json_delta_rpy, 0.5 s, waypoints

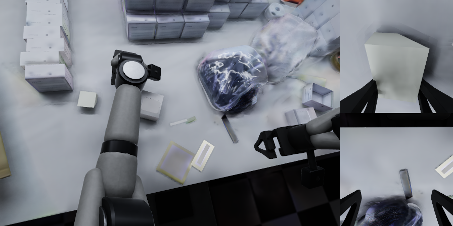R 301 -179 139, -1 1 -100, 0 100 1, 89. L 608 203 20, 20 14 -97, -97 19 -17, 47. Camera 295 210 608, 27 -24 -93, -18 -96 19

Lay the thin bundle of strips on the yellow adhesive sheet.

{"right": {"position": {"x": -1.0, "y": 0.0, "z": -2.0}}, "left": {"position": {"x": -5.1, "y": -1.7, "z": 54.6}, "rotation": {"roll": 0.1, "pitch": 0.1, "yaw": -0.2}, "grip": 0.04}}
